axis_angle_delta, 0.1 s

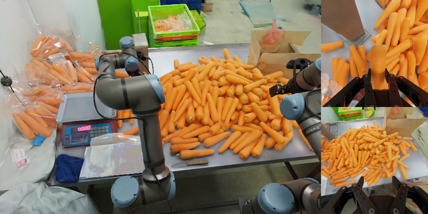R 375 -360 419, 49 0 -87, 2 -100 0, 88. L 739 345 171, 15 -12 -98, -53 -85 2, 43. Camera -358 134 1091, 69 4 -73, 5 -100 0

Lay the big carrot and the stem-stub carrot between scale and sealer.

left position: 3.5 5.6 -2.2; rotation: -0.01 0.67 0.74 10.3; gripper: 0.2
